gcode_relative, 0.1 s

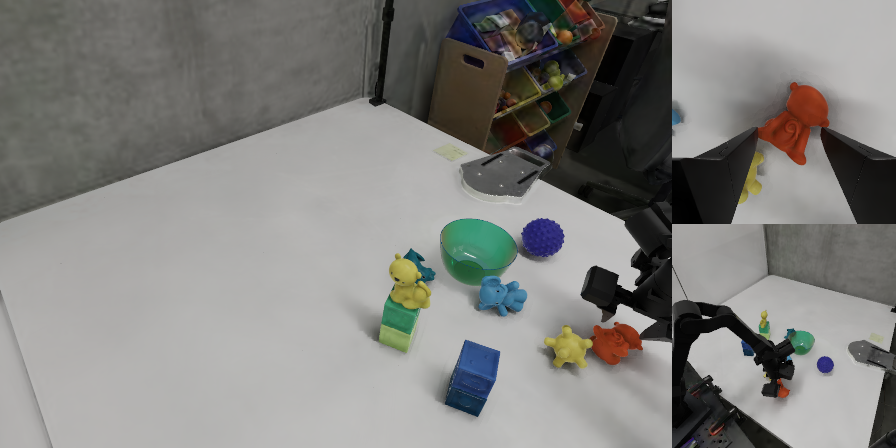R 317 -189 69, 14 -16 -98, -94 -32 -8, 58. Camera 299 490 675, 57 -51 -65, -65 -76 2

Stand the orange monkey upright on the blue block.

G91 G1 X-0.7 Y-6.6 Z-2.1 A6.6 B1.0 C-1.8 S66.7
